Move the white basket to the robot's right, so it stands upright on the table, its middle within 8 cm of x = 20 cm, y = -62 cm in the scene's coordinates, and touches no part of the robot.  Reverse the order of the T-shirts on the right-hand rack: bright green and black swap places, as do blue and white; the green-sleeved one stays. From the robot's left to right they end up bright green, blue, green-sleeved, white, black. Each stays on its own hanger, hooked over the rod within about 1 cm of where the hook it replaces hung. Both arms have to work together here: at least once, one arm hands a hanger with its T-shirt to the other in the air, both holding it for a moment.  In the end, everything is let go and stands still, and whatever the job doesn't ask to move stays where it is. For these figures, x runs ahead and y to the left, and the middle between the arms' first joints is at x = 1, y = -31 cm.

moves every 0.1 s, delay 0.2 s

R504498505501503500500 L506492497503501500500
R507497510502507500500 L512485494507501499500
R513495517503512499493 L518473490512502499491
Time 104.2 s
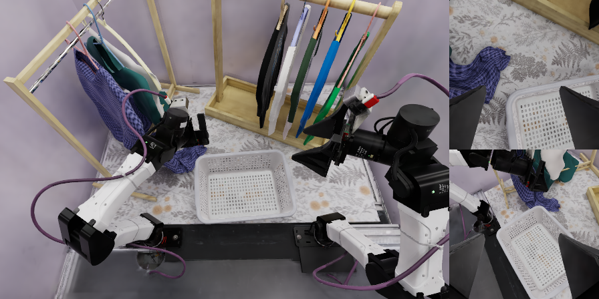C559 R539618330412515544547519586092 L471679373517558580597476497092

R516492522504515499493 L522462489516501498491
R516491522505515499494 L517459493517499497493
R517488523506516498493 L516454496519497495491
R517485524507516498494 L518450497521497494492
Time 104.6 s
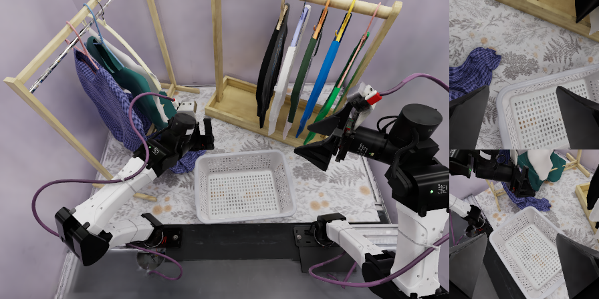C559 R542618335417516553555519581085 L478676368522553582597478488083

R519483526508518498500 L519444496523497493494
R521482528509520498494 L521439495524497493492
R522481528509521498494 L520437495525497493493
R521479527510520499495 L518436496524497493495
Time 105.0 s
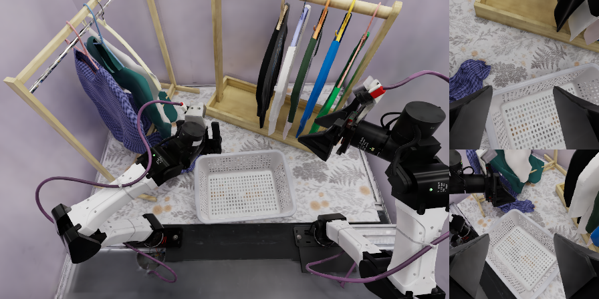C559 R548618342427517566568516571078 L488667363527539588596480480074

R522477528510521499494 L518436496524497492493
R521477527511521499494 L518436495524497492493
R520477526510520499500 L518439495523497492494
R522475528511522500494 L519440494523497493493
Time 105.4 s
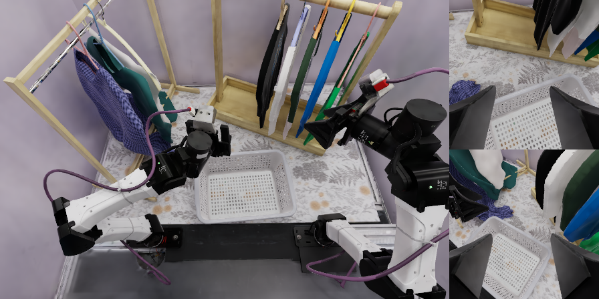C559 R554616349441516579581511558069 L496655360531521593594482472063

R525474530511525500494 L520440494522497493494
R522474525511521501500 L514447496519497493500
R525473527511523501494 L514446495519498493494
R529472529512526501495 L514443493519498492494
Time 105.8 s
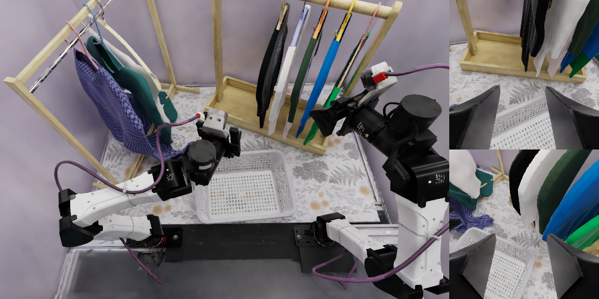C559 R558614355454514588589506546064 L504645357534505594593485467057

R523474523511521501500 L511451494516498493500
R523473524512522501494 L514451491516499493494
R526473526512524500494 L514448490517500493494
R522474521511520501500 L510452492515500493500
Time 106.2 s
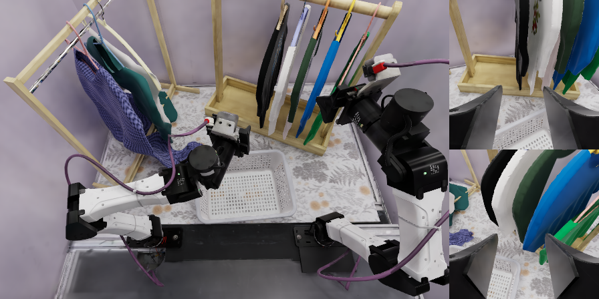C559 R565612362472511595596502528058 L510636354535490593592489464051

R523476522510521500494 L513449490516501492493
R524477523510521499494 L514447489517501493494
R522476520511520499500 L516447489517501493495
R524474521512521499494 L519446486518502493494
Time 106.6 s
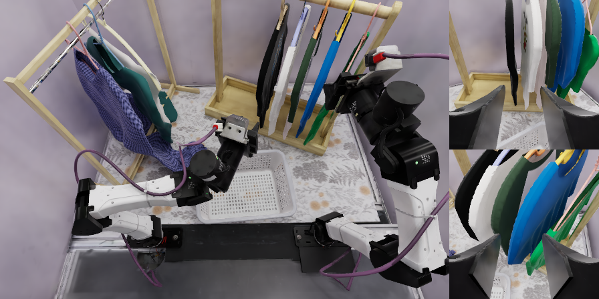C559 R571609370492506600600500508049 L516626351537476590592492461041

R526473522512523499494 L520445484519503494494
R524476519511520499500 L516450486517504494495
R524477522510521499494 L513454487516504495500
R524477521510521499494 L509460489514503495500
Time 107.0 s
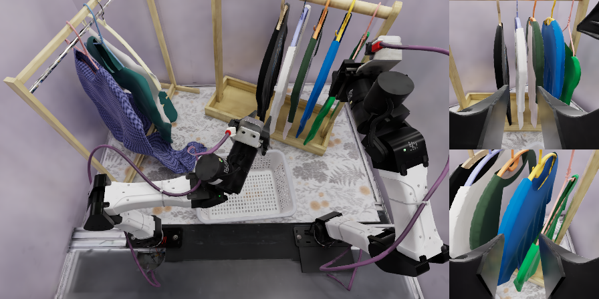C559 R577606377511500599599498489043 L524615348538463585591495458035

R523478518510520499500 L507464490512503496500
R522476514510518499495 L505472492509503496500
R521473507511516500495 L502479494507502497500
R520473505510514500500 L500482495505502497500
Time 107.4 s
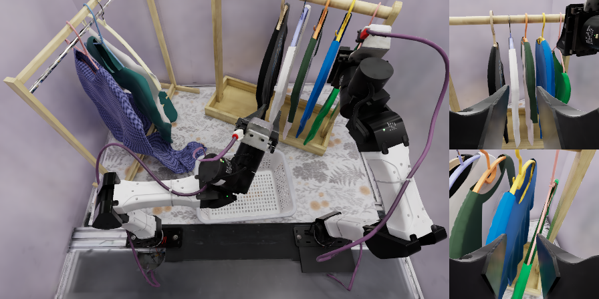C559 R581606385527498596596495473036 L527609346538455581590498456035

R518475504509512501500 L500484496504502497500
R517476502509511501500 L501485496504502498500
R516475500509510501500 L501485496504502498500
R515475499509509501500 L501487497503502498500
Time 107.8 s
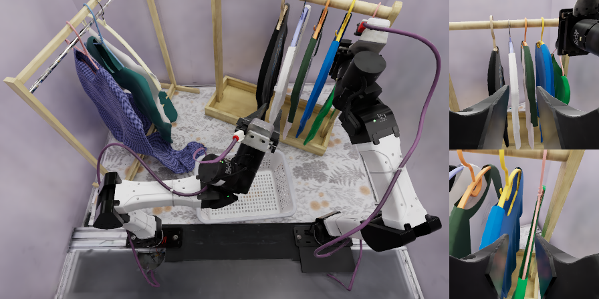C559 R585605389537495593593495463033 L527608346538453580590498456035

R514476500508509500500 L500492498502502498500
R514478500508508500500 L501497499
R511479498507506501500
R510480496506504501500
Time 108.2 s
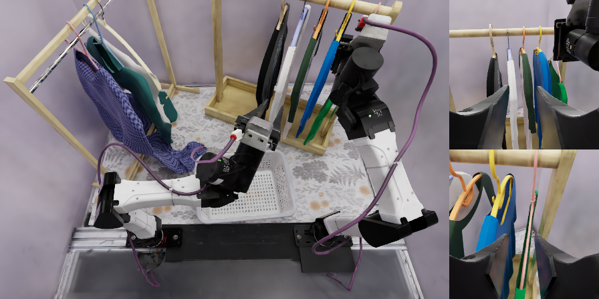C559 R587603391542492590590495457033 L527604345538450578589497455035

R508481494506503501500
R507481494506503501500
R507483494505503501500
R506483494505502501500
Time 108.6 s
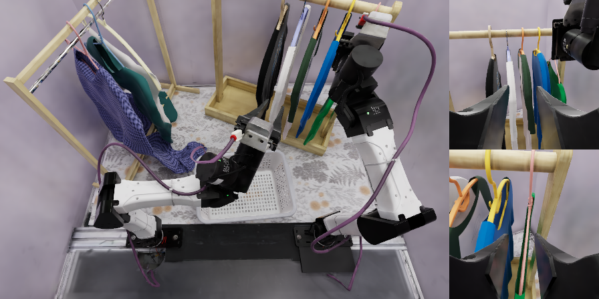C559 R588602391544491589590496456033 L527604345538450578589497454035

R505485494505502501500
R504490496503501500500
R502496498
R501498499
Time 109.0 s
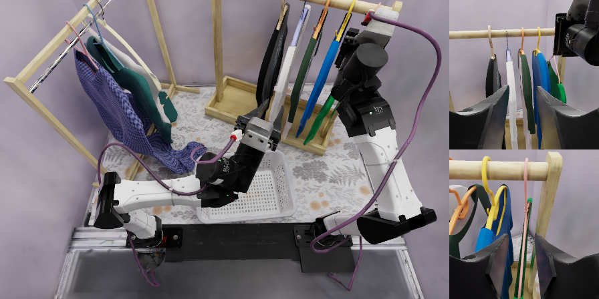C559 R589599390546488588589498454033 L527604345538450578589497454035

hold
hold
hold
hold
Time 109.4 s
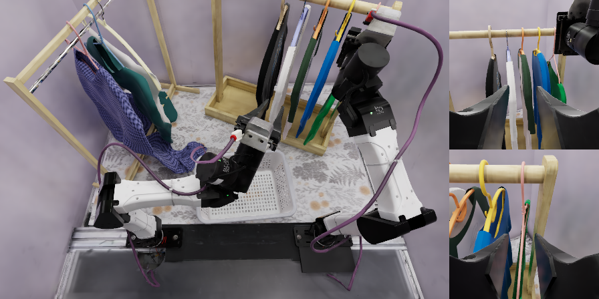C559 R589598389547487588588498453033 L527604345538450578589497454035

hold
R504504508499500501500 L502505499
R508506515 L505508498499500501500
R513511528497500502495 L509514496
R513517539495499502495 L512519495498501502500
R506517535496498503500 L509517495
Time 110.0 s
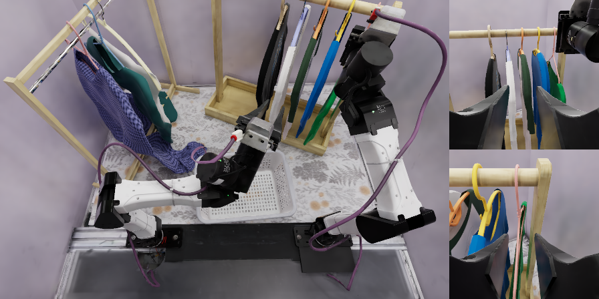C559 R594597391549487586587498450032 L528604345539450578589497454035

R505520535495497503500 L511522494497500502500
R505519534495496504500 L513525493497500501500
R509513531497497504500 L517532491496501501500
R508513530497497503500 L521538490496501503500
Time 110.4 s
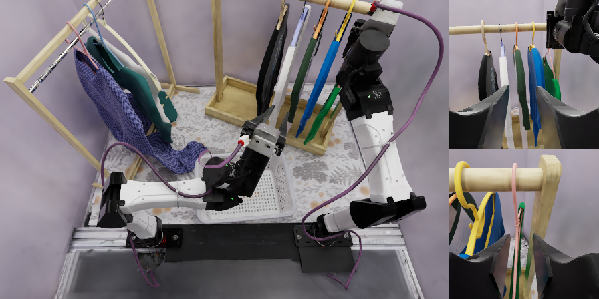C559 R597601400551490586586497449029 L531608343540451577588498453035

R503513526497497503500 L521539489495501503504
R501509523498496503500 L520537489495501501500
R502506521499497503500 L518536490495501500506
R503506519499497502500 L517535490496501500500
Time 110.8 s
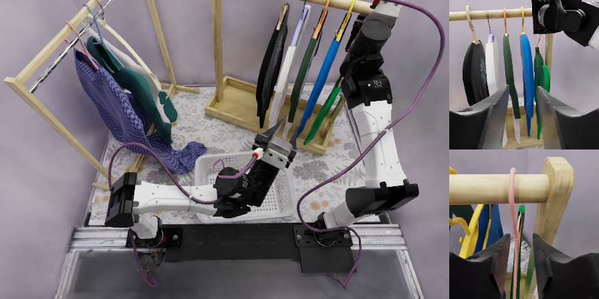C559 R602603409551492586586497449029 L540619339544455578587500450037

R501507515498498502500 L511526493496500500500
R499508511498497502500 L508522493497500500500
R497507507498498502500 L506518494497500499500
R497507504498498502500 L506518494497500499500
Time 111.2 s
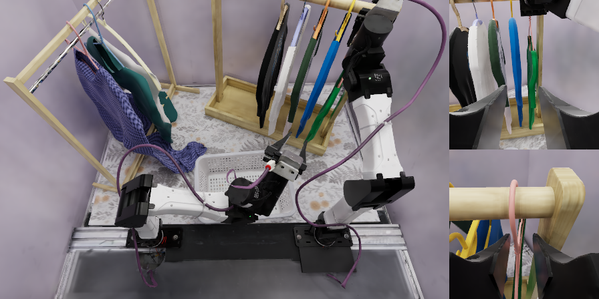C559 R604603413550492586586497449029 L545627337546458578586500449040

R497507503498498502500 L507520494
R497507504498498502500 L506519495
R497507504499499502500 L504516496498500501500
R498506503 L503514496
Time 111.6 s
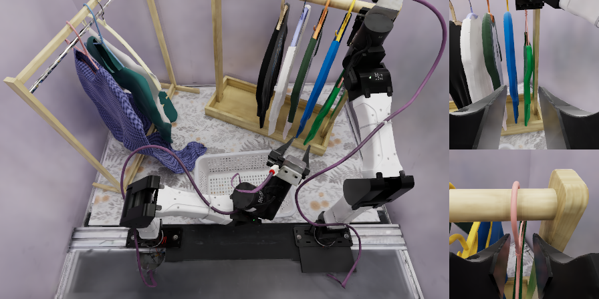C559 R604603413550493587587497450029 L548630335546459579586499449040

R499504502 L503514496
R499503501 L504515496498500501500
R499503501 L504515496
R499503501499500500471 L502512497
